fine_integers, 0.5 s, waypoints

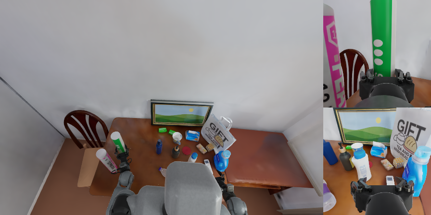R 288 -346 197, 78 19 -60, 23 -97 -1, 89. L 428 401 234, 90 42 -12, 43 -90 -1, 67. Camera -43 56 1366, 63 2 -78, 7 -100 3
28849,-34593,19653,-26910,-3085,-13490,8940,42834,40080,23352,-21075,-4668,-18564,6729

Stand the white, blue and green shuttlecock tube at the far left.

35377,-21355,27707,-23767,-7757,-12130,8940,57531,27609,23277,-22572,-2129,-19890,5205
